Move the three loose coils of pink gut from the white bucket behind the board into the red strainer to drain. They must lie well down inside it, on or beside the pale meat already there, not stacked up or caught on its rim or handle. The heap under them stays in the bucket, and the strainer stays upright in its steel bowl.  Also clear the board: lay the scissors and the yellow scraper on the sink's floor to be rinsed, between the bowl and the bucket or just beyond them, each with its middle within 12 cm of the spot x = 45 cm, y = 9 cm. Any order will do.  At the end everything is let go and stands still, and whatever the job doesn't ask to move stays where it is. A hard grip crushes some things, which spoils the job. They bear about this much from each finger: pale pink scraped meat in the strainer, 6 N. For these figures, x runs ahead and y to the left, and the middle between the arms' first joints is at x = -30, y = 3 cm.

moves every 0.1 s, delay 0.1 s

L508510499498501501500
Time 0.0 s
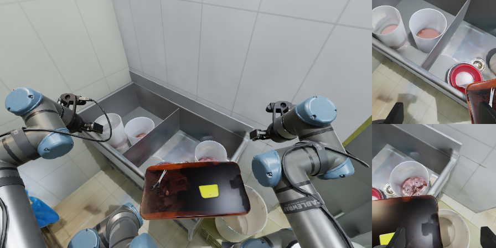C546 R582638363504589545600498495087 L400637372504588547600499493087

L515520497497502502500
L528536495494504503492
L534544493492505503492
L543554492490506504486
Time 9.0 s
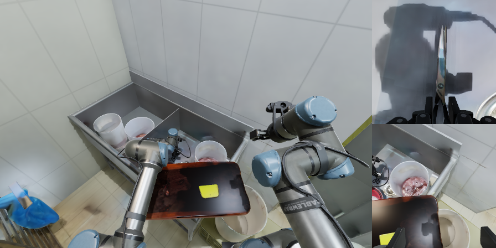C546 R582638363504589545600498495087 L473826463500600500592500462022

L499516499
L499508499
L500502499500500500520
L500501499500500500520
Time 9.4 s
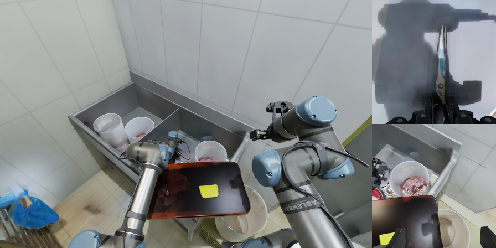C546 R582638363504589545600498495087 L473829463500600500592500462022

L500501499500500500520
L500501498500500500513
hold
hold
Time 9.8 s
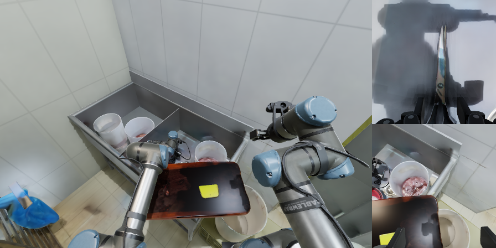C546 R582638363504589545600498495087 L473830463500600500592500462042

hold
hold
L500487501
L500475500
L503455495500497500500
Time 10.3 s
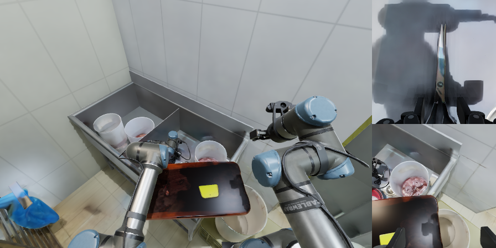C546 R582638363504589545600498495087 L473826463500600500592500462042

L506444491500495500500
L512434481499489501500
L516432475499485501500
L520432467499480501508
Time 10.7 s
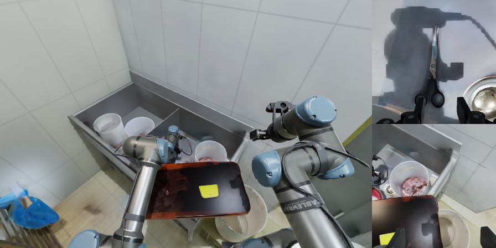C546 R582638363504589545600498495087 L477805457499600499596500472042

L521433465499479501508
L523436461499478501513
L524436461499477502506
L524437460499477502510
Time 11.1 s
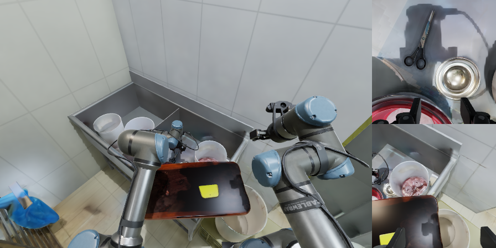C546 R582638363504589545600498495087 L485782444498600498600502499055

L524438459499476502505
L524439458499476502509
L525440457500476502505
L525441456500475502509
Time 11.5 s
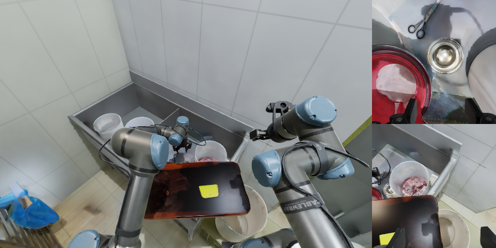C546 R582638363504589545600498495087 L495760430497600495595505529064

L525442454500475502505
L526446451500473502510
L527449447500473502505
L528458441501470501510
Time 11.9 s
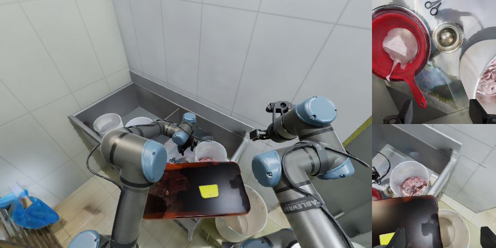C546 R582638363504589545600498495087 L505740413496600494581507559074

L529463438502469501505
L528473433502468500509
L529476433502468500505
L529483430502468500508
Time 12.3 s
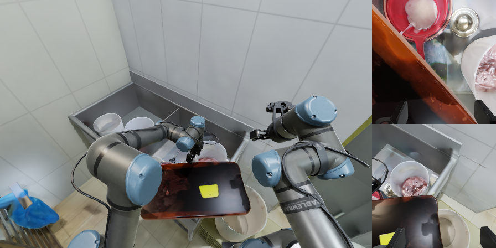C546 R582638363504589545600498495087 L516729390497600495551506586083

L529486430503467500500
L528497430503468500500
L528504431503468499500
L524517441502473499500
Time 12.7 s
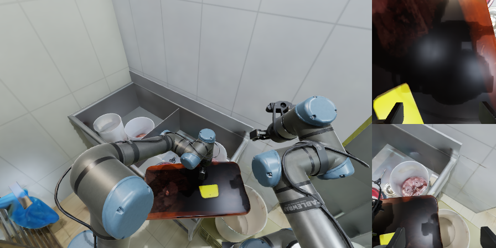C546 R582638363504589545600498495087 L527727365498600497513503599087

L520525448501476499500
L512532468501485499500
L508536478500491500500
L503530492500497500500
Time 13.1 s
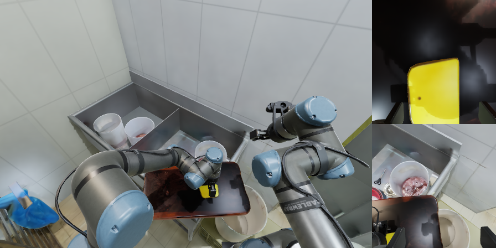C546 R582638363504589545600498495087 L533736351500600499491501600087

L501524496
L499513499
L499507500
hold
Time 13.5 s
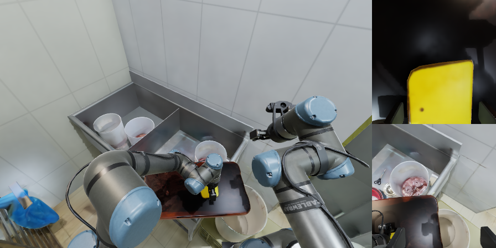C546 R582638363504589545600498495087 L534742350500600499490501599087

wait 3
L500501499
L501501499
L501502499
L500502499
L500502499
L500502499
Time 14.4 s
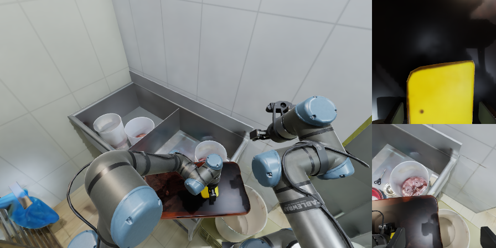C546 R582638363504589545600498495087 L534743350500600499489501599087

L500502499
L500502499
hold
L500502499
L500500500
hold
L500499500
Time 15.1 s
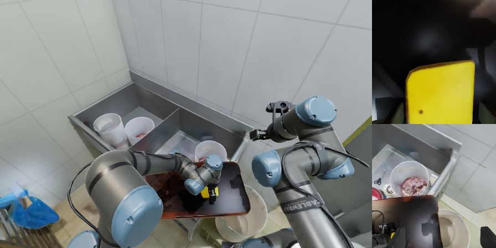C546 R582638363504589545600498495087 L534744351500600499489501599087

hold
hold
hold
hold
L500496500500500500460
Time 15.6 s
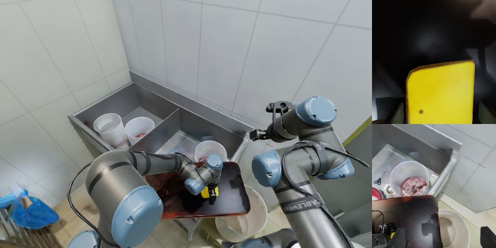C546 R582638363504589545600498495087 L534743351500600499489501599087

L500493500500500500460
L500493500500500500460
L499498499500500500460
L500499500500500499460
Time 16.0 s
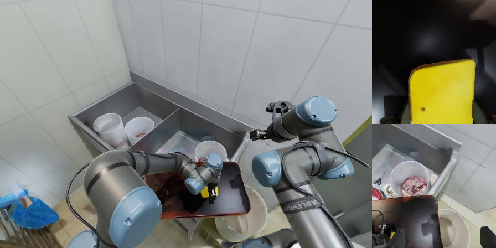C546 R582638363504589545600498495087 L534742350500600498489502599074

L500499500501500499460
hold
hold
hold
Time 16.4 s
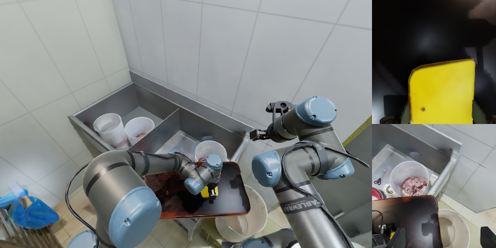C546 R582638363504589545600498495087 L534742351500600499489501599074

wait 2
L500487501
L499475503
L493463520499500500490
L486461535
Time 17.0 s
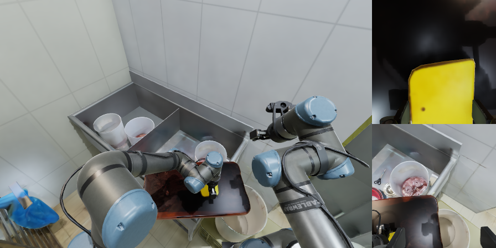C546 R582638363504589545600498495087 L533735352500600499489501599074

L478467556498500500490
L474476563
L471491572498501500490
L470501571498502500490
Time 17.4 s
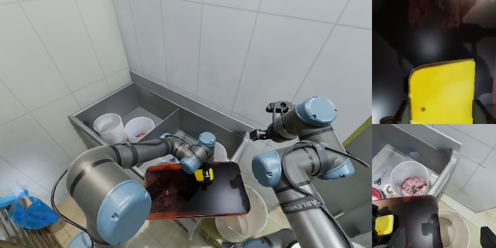C546 R582638363504589545600498495087 L524725373501600497490503599074

L470511572497502500490
L471514571
L471521570498501501490
L470525568499502501490
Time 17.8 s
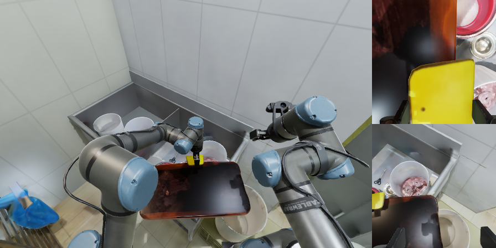C546 R582638363504589545600498495087 L512729398501600494491506599074

L470534564499503501490
L470540560499503500490
L473550556500502500490
L475554553501502500490
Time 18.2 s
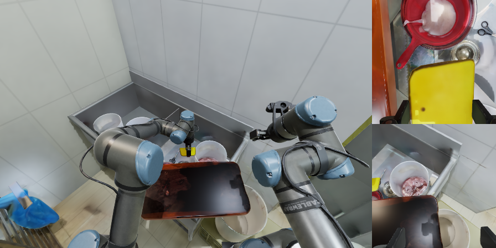C546 R582638363504589545600498495087 L501742420500600493495507600074

L481559549
L485562548501500501490
L491565545501498501490
L494566544502497501490
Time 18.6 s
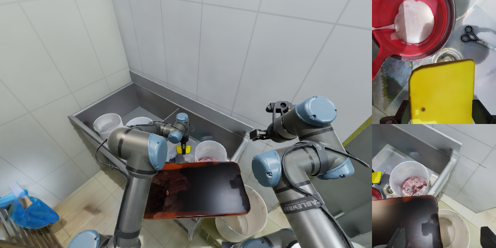C546 R582638363504589545600498495087 L495764437499600495495505600074

L499567542502495500490
L502568542502494500490
L507569540501492500490
L510569538501492500490
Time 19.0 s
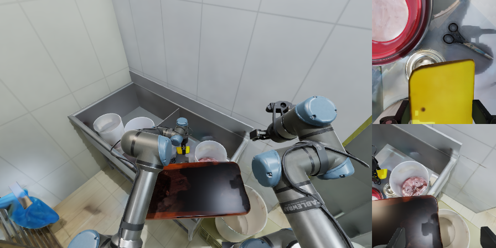C546 R582638363504589545600498495087 L495787452500600498488502599074

L513569536502491500490
L515569533502491500490
L514565527501492500490
L512563520500493500490
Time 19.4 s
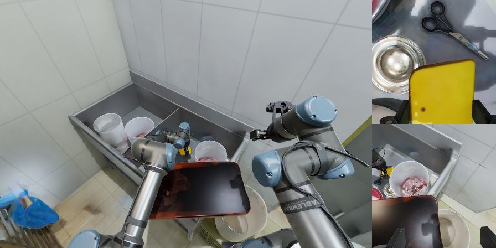C546 R582638363504589545600498495087 L500811465500600500477500597074

L506554510500496500490
L504547505
L501535500
L501527500
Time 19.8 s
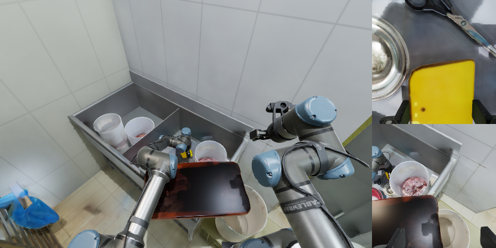C546 R582638363504589545600498495087 L502828469500600501474499596074

L499515498
L499508499
L499503498499500500514
L499502499500500500513
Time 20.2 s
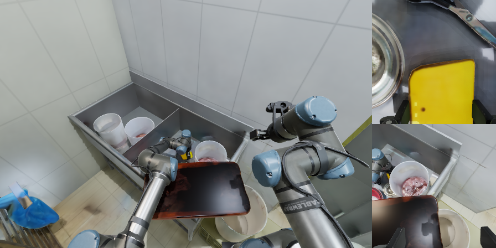C546 R582638363504589545600498495087 L502831468500600500474500596074

L499502499500500500513
L499502499500500500510
hold
hold
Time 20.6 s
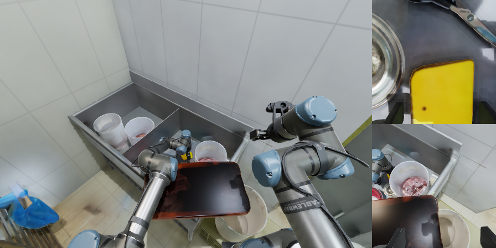C546 R582638363504589545600498495087 L502831468500600500474500596087

hold
hold
L500488500
L500475500
L502455499500503500500
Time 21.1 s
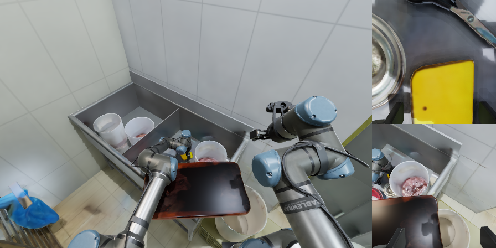C546 R582638363504589545600498495087 L501828468500600500474500596087

L505443499501507500500
L511432495501516500500
L515428492500523501500
L519425490500530501500
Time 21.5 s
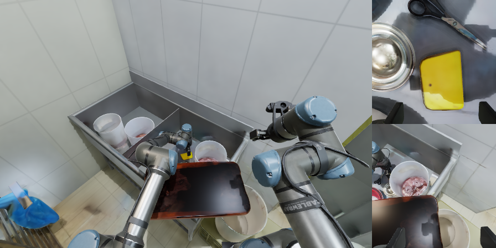C546 R582638363504589545600498495087 L504807466500600500490500599087

L521425489500532501500
L524427486500536501494
L527428486499537501494
L529437482499539502492
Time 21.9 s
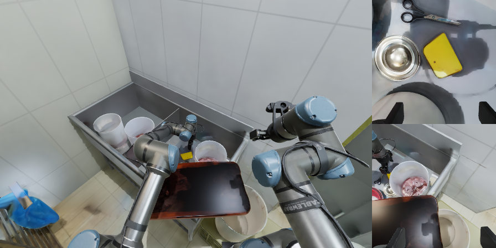C546 R582638363504589545600498495087 L512781462499600500533501595081

L532444480499540502500
L534460476498540503500
L534472473497540503500
L532491470496540503500
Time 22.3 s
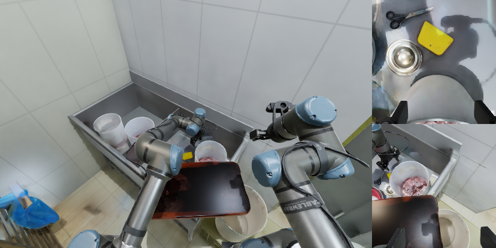C546 R582638363504589545600498495087 L524765455495600498574505567079

L530503468496541503500
L526515470495540503500
L522526470494539503500
L516535472493539502500
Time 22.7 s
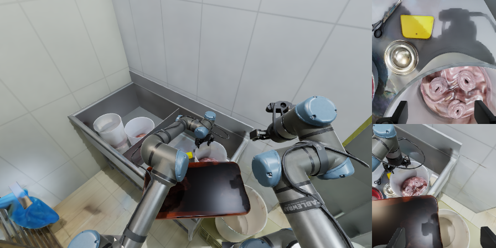C546 R582638363504589545600498495087 L534769444490599496597510523079

L513540475493540502500
L507545479493540501500
L503549482492540501500
L500548486492537500500
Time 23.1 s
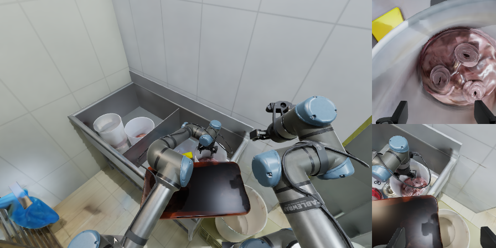C546 R582638363504589545600498495087 L538784437487599493596511472079

L499547489492535500500
L499540493493529499500
L499535495493525499500
L499526496494519499500
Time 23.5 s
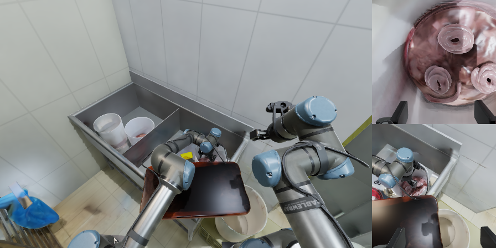C546 R582638363504589545600498495087 L537799434484598489578506437079

L499522497495515500500
L500512498497508500500
L500506499499503500500
L500501498
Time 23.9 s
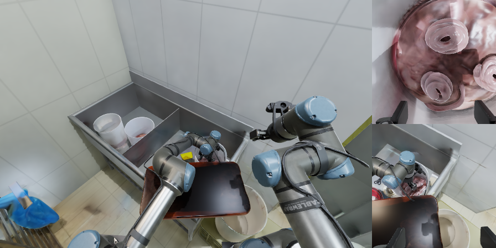C546 R582638363504589545600498495087 L537804433483598487569502428079

hold
L501498500
L501498500
hold
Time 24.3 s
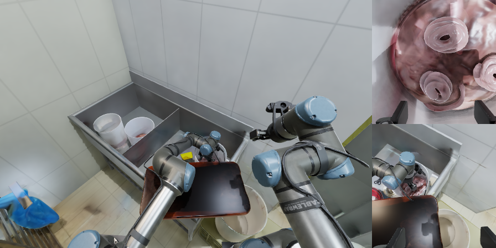C546 R582638363504589545600498495087 L537804433483598487569502428079

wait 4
L498512499501500501500
L495524497
L493537496502500502500
L491541494
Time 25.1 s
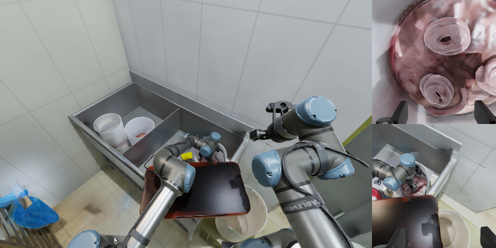C546 R582638363504589545600498495087 L536810432483598488569504428079

L493535496
L495526497
L496514499
L497508499
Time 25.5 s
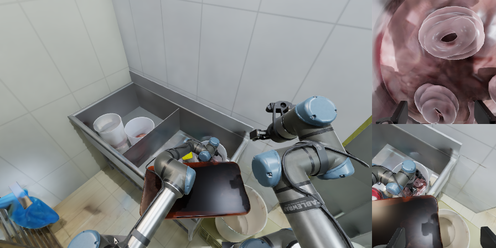C546 R582638363504589545600498495087 L535819431482598489569505428079

L498503500
L498503499
L498503499
L498503499
L499502500
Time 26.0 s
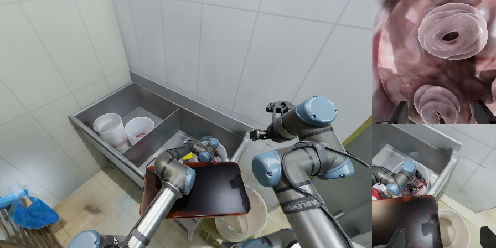C546 R582638363504589545600498495087 L534820431482598489569505428079

hold
L498502500500500500460
L498502500500500501460
L498502500500500501460
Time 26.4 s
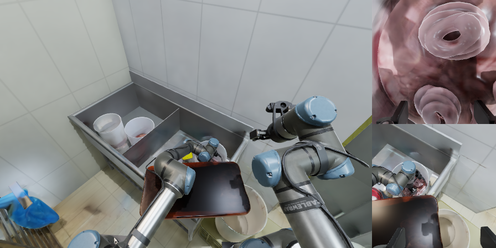C546 R582638363504589545600498495087 L534820431482598489569505428064

L499501500500500501460
L499502498500500500460
L499502498500500500460
L499501498500500500460
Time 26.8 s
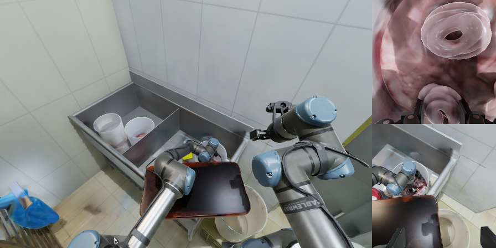C546 R582638363504589545600498495087 L534821431481598489569506428042

L500500499500500500460
hold
hold
hold
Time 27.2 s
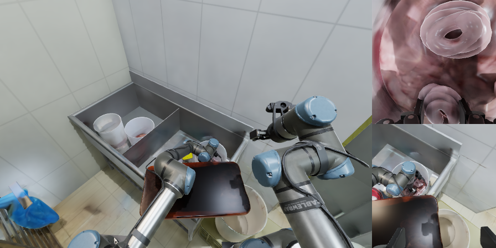C546 R582638363504589545600498495087 L534821431481598490569506428042

L503486501
L505473502
L507451500500498500490
L509437498501495499490
L506424492502489499490
